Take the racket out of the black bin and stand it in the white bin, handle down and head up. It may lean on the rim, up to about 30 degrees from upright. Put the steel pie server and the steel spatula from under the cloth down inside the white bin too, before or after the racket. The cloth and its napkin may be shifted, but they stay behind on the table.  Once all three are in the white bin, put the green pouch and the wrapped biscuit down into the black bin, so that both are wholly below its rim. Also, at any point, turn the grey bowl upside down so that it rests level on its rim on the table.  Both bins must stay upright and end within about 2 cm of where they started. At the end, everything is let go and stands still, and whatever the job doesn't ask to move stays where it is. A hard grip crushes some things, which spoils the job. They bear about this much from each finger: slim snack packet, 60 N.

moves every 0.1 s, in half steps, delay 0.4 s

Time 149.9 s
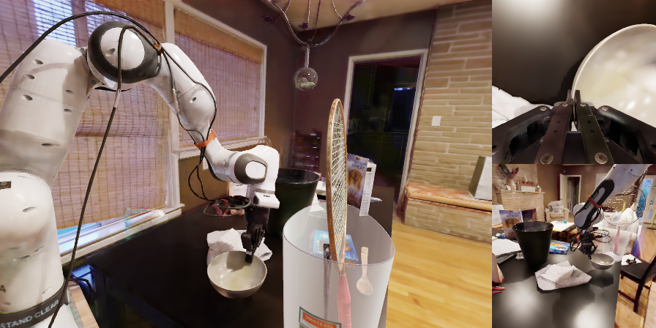C512 R505610414484597479454474415004e433472380

R479452483559502492496
R479452483559504488496
R481452482557504486496
R483452482556506484496
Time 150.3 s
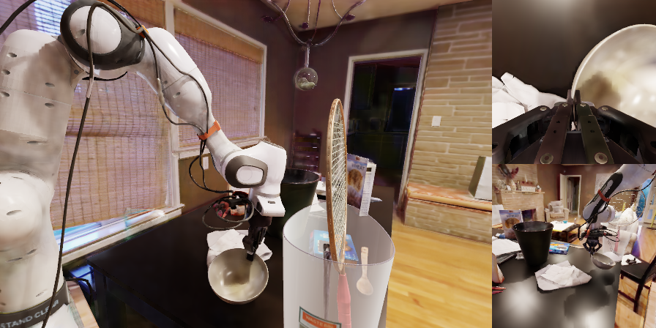C512 R505605412483598509455501411004e430467371

R487452480556506482496
R489452479556508480496
R491452479556508480496
R491450479556508480496
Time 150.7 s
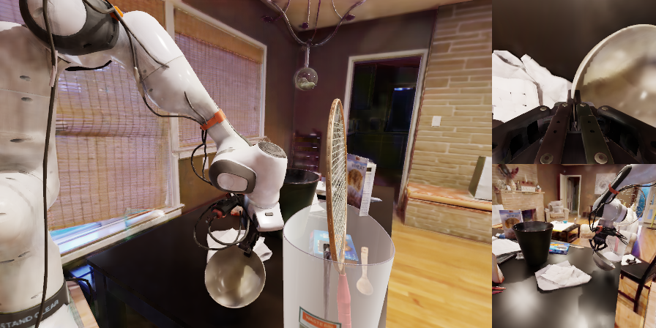C512 R503601410485593534455525414004e425464364

R497450478556508478496
R503450477555508476496
R507452477555510476496
R511454478557512476496
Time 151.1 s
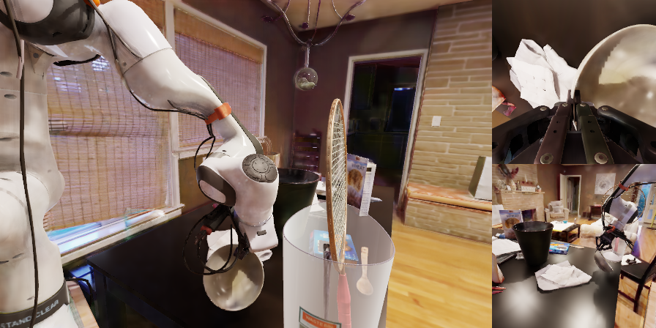C512 R502596407494579561457553427004e421461359

R515456478557512474496
R519462479555514474496
R525470478553514475496
R528476480553514475496
